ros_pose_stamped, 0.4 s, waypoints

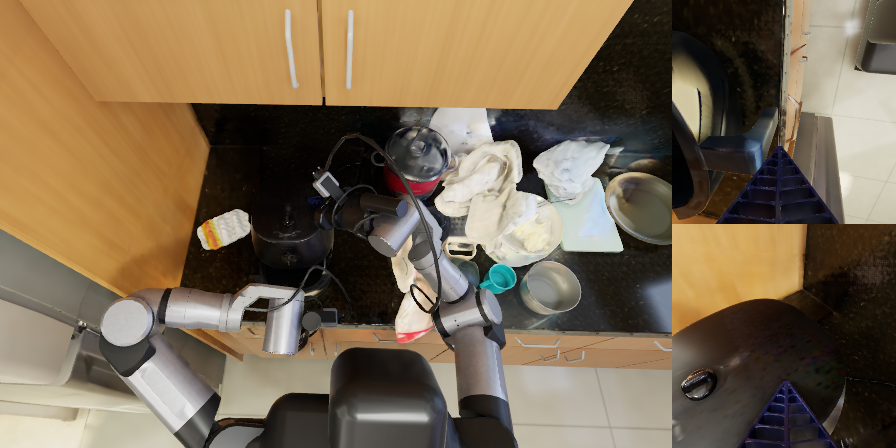R 546 119 264, 49 72 -48, 83 -56 0, 0. L 274 160 108, 19 1 -98, -98 -6 -19, 0. Camera 57 36 1122, 44 2 -90, 3 -100 -1
right_pose: {position: {x: 0.5459, y: 0.1193, z: 0.2644}, orientation: {x: -0.761, y: -0.402, z: -0.451, w: 0.238}}
right_gripper: {position: 0.0000}
left_pose: {position: {x: 0.2744, y: 0.1597, z: 0.1077}, orientation: {x: -0.724, y: 0.683, z: -0.065, w: 0.070}}
left_gripper: {position: 0.0000}

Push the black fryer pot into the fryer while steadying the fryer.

right_pose: {position: {x: 0.5457, y: 0.1189, z: 0.2616}, orientation: {x: -0.762, y: -0.402, z: -0.450, w: 0.237}}
left_pose: {position: {x: 0.2797, y: 0.1600, z: 0.1110}, orientation: {x: -0.722, y: 0.683, z: -0.072, w: 0.081}}
